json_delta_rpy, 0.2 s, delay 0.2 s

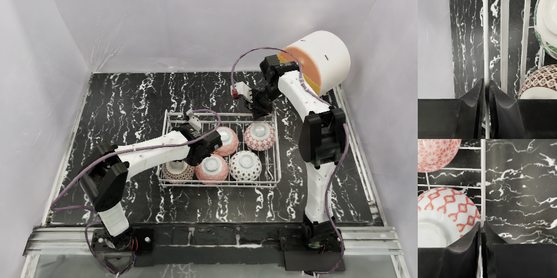R 422 -145 116, 3 49 -87, 100 -1 3, 2. L 270 183 148, 65 56 -52, 0 -68 -74, 5. Camera -194 8 960, 52 2 -85, 0 -100 -2

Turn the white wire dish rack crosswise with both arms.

{"right": {"position": {"x": -0.1, "y": -0.2, "z": -5.2}, "rotation": {"roll": 0.0, "pitch": -0.1, "yaw": 0.0}, "grip": 0.00}, "left": {"position": {"x": -0.4, "y": -0.1, "z": -5.5}, "grip": 0.00}}
